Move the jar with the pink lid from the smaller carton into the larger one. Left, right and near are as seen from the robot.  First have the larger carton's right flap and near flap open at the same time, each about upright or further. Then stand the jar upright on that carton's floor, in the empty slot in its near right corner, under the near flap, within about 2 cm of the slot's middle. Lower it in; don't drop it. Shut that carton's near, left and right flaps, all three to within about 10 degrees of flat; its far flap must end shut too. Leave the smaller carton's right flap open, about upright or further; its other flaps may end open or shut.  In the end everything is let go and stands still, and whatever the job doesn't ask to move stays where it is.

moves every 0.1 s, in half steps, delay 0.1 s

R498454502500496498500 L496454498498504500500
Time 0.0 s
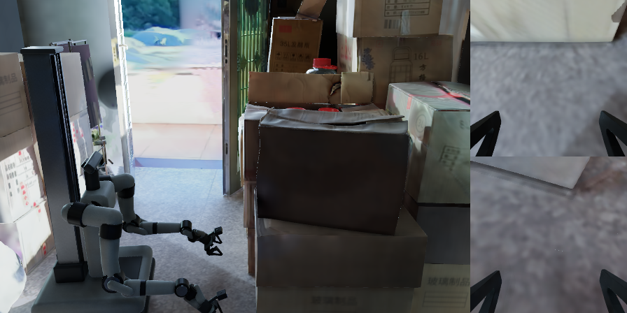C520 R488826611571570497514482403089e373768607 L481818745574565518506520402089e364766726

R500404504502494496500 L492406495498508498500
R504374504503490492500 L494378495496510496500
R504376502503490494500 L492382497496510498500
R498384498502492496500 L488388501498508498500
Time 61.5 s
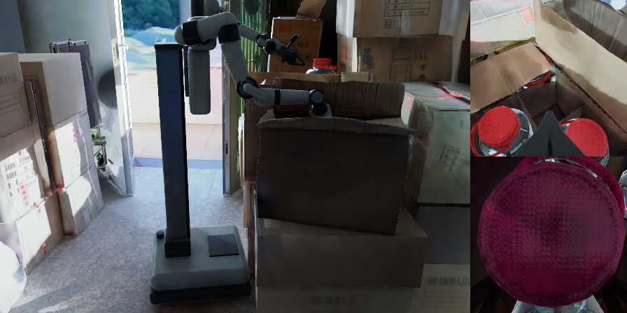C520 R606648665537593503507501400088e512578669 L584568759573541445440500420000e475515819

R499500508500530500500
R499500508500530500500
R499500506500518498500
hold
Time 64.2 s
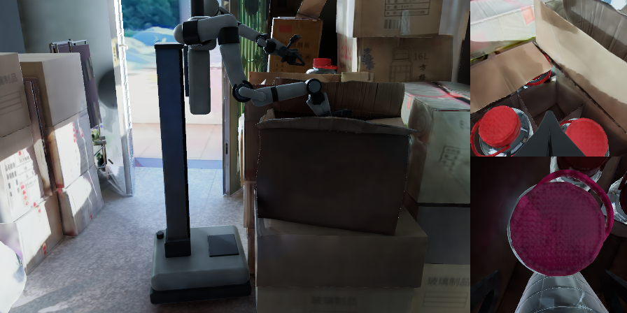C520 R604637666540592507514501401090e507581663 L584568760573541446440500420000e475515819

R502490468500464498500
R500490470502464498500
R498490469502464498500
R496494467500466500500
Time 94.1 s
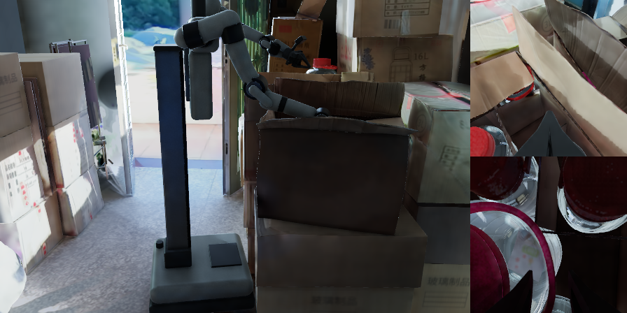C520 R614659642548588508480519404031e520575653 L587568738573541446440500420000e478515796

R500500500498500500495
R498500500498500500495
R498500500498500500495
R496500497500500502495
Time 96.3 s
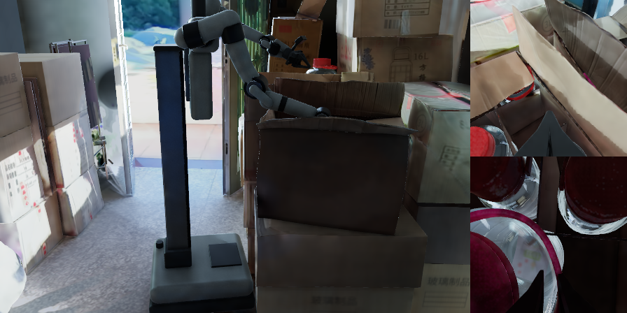C520 R614659643548588505480517403012e520575654 L587568738573541446440500420000e478515796

R508478503492498497500
R509472505490498497500
R509470505490500497500
R511468506490500497500
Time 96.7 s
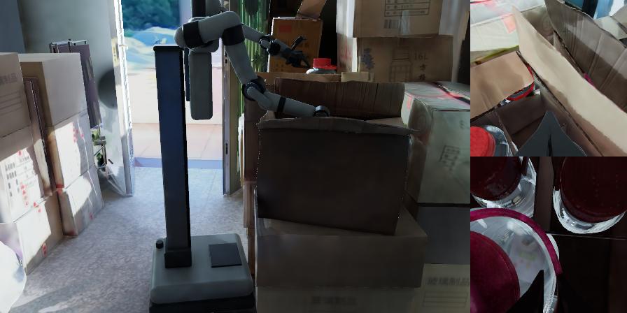C520 R613657642547588500480511403012e518577656 L587568738573541446440500420000e478515796

R513466506491498495500
R515464508489498494500
R515462510489498494500
R514462512489498494500
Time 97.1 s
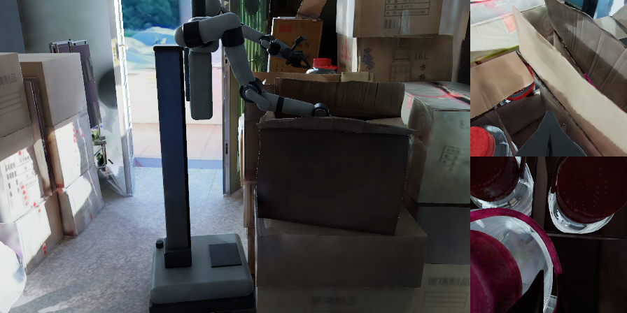C520 R613654642547588493480503402012e516579658 L587568738573541446440500420000e478515796

R516460512491498495500
R516460514491500495500e500496530
R518458517491498495500e501494535
R520466517497498494500
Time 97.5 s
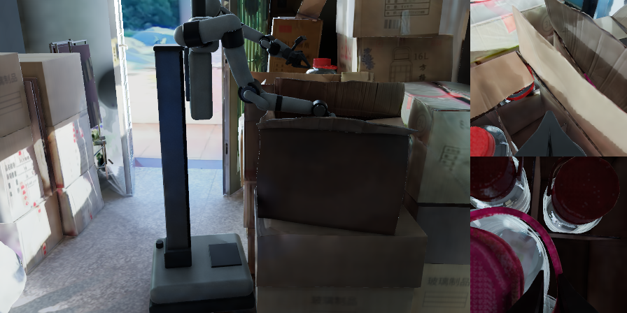C520 R612651642547587485480494402012e514580661 L587568738573541446440500420000e478515796

R520472515503498492500
R520474515505498493500
R520476515505498495500
R520476513505498495500
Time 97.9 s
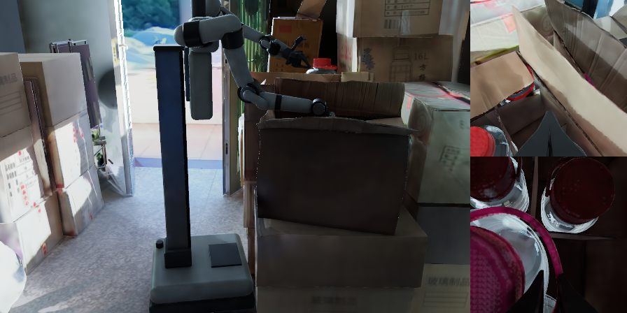C520 R612650642547587483480492402012e514580663 L587568738573541446440500420000e478515796

R518478515505498495500
R518478513503498494500
R517480508
R513484506
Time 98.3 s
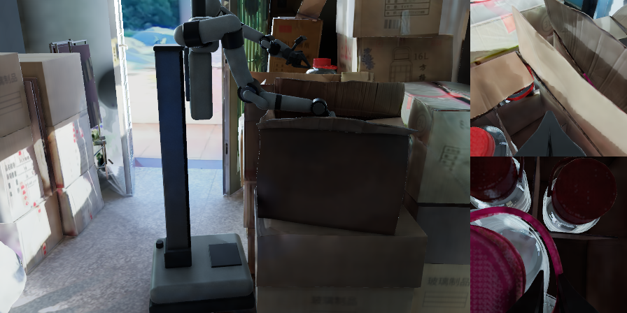C520 R612650643547587484480493402012e514580663 L587568737573541446440500420000e478515796

R510486503
R508490501
R504494501
R502496498
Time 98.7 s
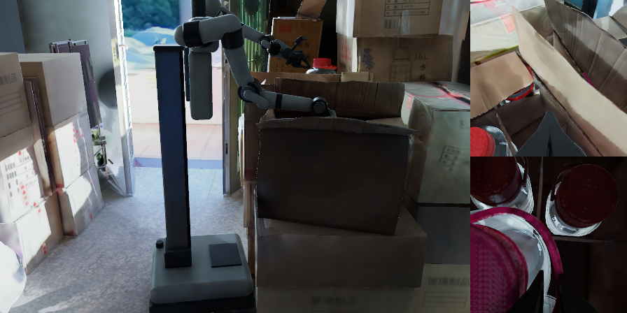C520 R614649643548586485480494402012e514580663 L587568737573541446440500420000e478515796

R502496498
R502496498
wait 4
R504494501502500500507
R504492503506502499500
R506490503508502499514
R506488503508500499500
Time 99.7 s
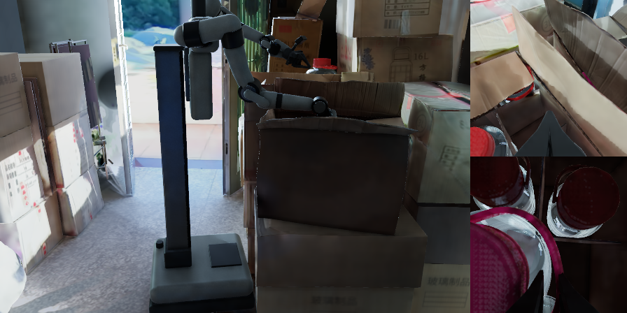C520 R615647644549586486480496402014e515580663 L587568737573541446440500420000e478515796

R499492504510500499500
R485508506512498504492
R479516507511498506492
R473520504511498506495e489508507
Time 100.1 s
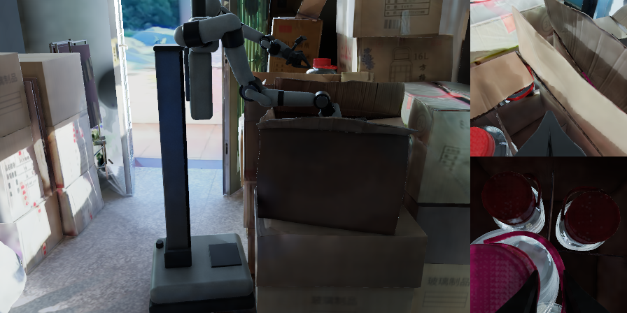C520 R619641645554584491481502402019e515579663 L587568737573541446440500420000e478515796

R473520504511498506500e487510506
R475520505511500506500
R479520509511498506500
R479518509512498504500
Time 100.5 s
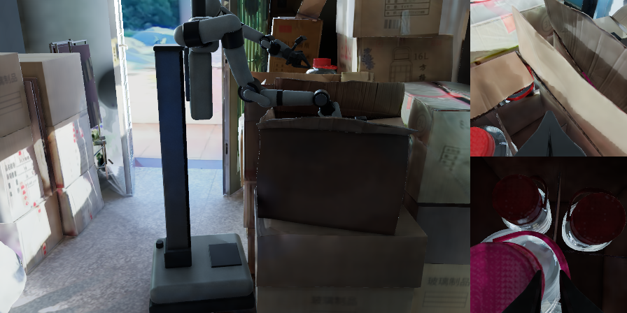C520 R619639646556583497484508402016e514580663 L587568737573541446440500420000e478515796

R479518509510496503500
R481522509507494505500
R482522516503492505500
R483520518501490504500
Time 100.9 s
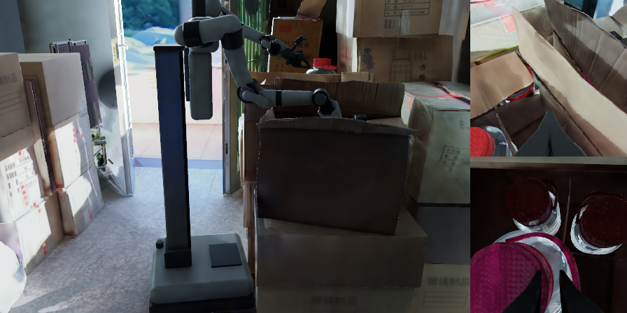C520 R620638648558581503487513402016e513581663 L587568737573541446440500420000e478515796

R485520520499490504506
R485522518497490504506
R485522522494490501500
R485522522492488501500
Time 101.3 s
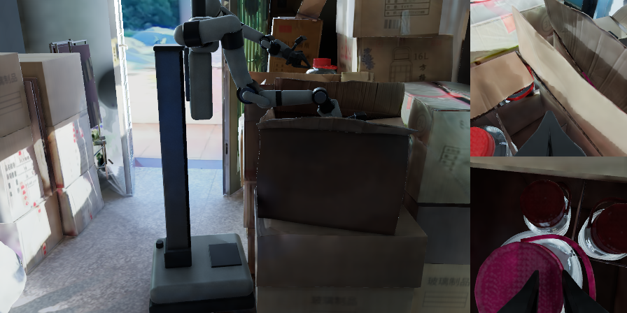C520 R621636653559580506495512401021e512582662 L587568737573541446440500420000e478515796

R483524522490490501500
R483526518490490499500
R481526509494494501500
R477530505493496505500
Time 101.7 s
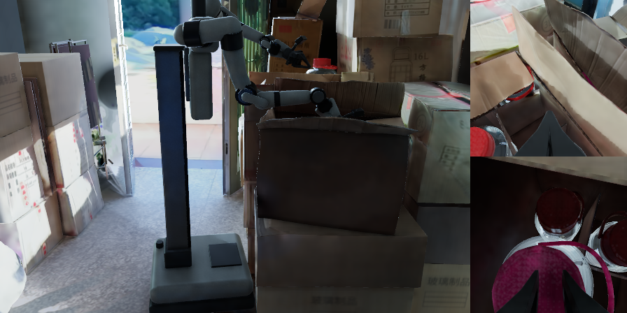C520 R622635660563577507503506400021e511583662 L587568737573541446440500420000e478515796

R479528503494498503500
R480526511495496503500
R478528501495500505500
R478528499495500505500
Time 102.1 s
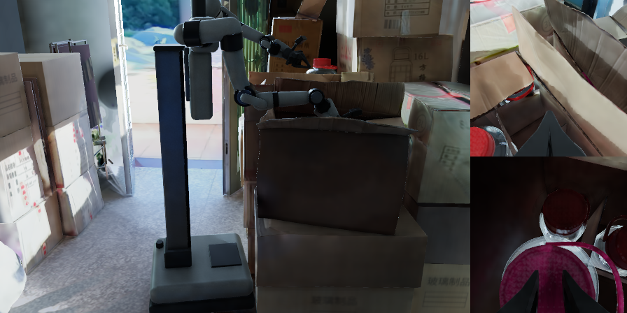C520 R622636662564576507507504400021e509584662 L587568737573541446440500420000e478515796

R478526501495500503500
R479526507496498501500
R477528503495500503500
R478530495495502505500
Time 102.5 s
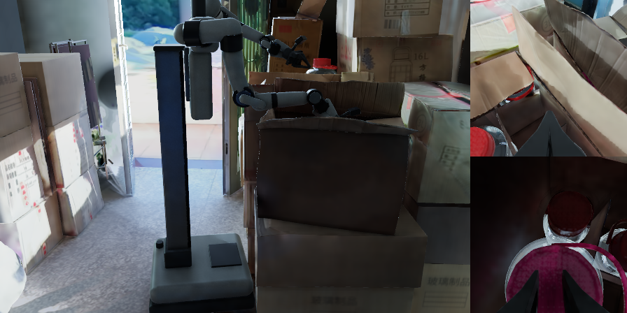C520 R621636664566575508509502400021e508585663 L587568737573541446440500420000e478515796

R481526491497504508500
R481526491497502508500
R481526491497502508500
R481524491499502506500
R481524493499502506500
R485522494499502506500
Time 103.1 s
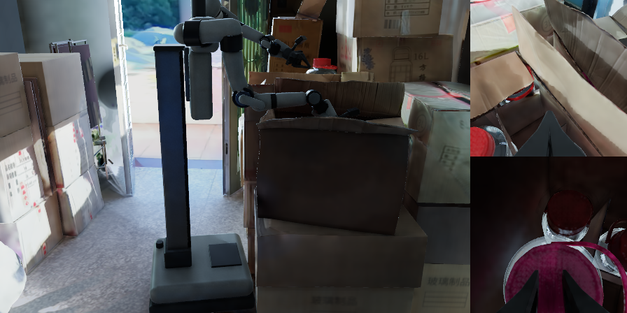C520 R621637664566575507509501400021e507585663 L587568737573541446440500420000e478515796

R489514494
R494506497
R496502497
hold
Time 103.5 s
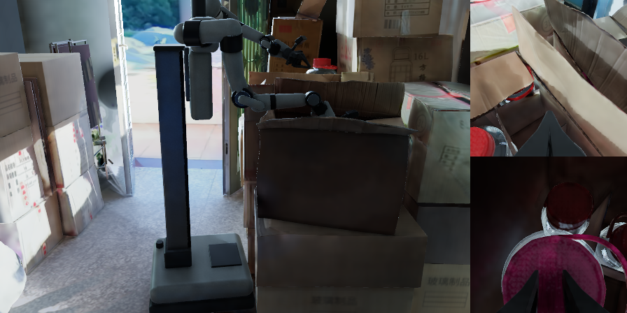C520 R620639664565576506508501400021e507586663 L587568737573541446440500420000e478515796

hold
hold
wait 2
R499498490508502501509
R496498481516504504509
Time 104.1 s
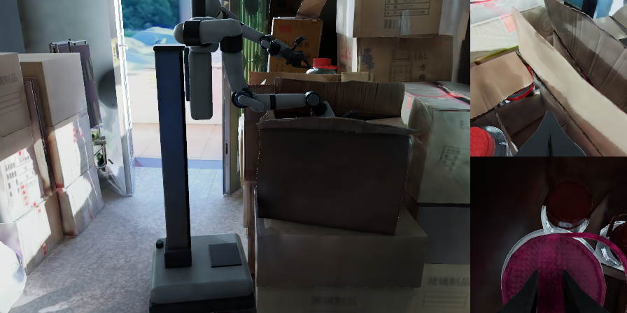C520 R619639663564577506508501400022e507586663 L587568737573541446440500420000e478515796

R499496480522504503516
R502490486522502501511
R504490484522504501516
R506486485524504501511
